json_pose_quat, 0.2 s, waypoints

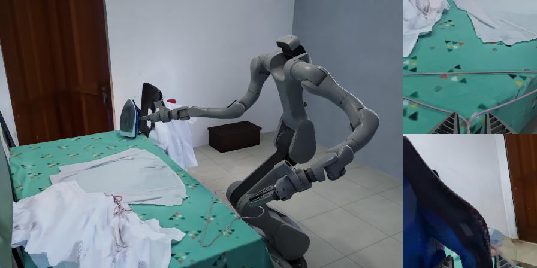R 533 -658 105, 79 -58 -21, -61 -77 -18, 43. L 254 488 79, 72 -42 -55, -51 -86 0, 27. Base. Camera 839 1623 825, -29 -89 -34, -95 31 0
{"right": {"position": [0.533, -0.658, 0.105], "rotation": [0.140, 0.713, -0.310, 0.613], "gripper": 0.043}, "left": {"position": [0.254, 0.488, 0.079], "rotation": [0.125, 0.851, -0.232, 0.455], "gripper": 0.027}, "base": [0.000, 0.000, 0.000]}

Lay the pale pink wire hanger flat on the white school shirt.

{"right": {"position": [0.528, -0.657, 0.110], "rotation": [0.142, 0.712, -0.308, 0.615], "gripper": 0.046}, "left": {"position": [0.263, 0.485, 0.064], "rotation": [0.119, 0.855, -0.224, 0.452], "gripper": 0.028}}
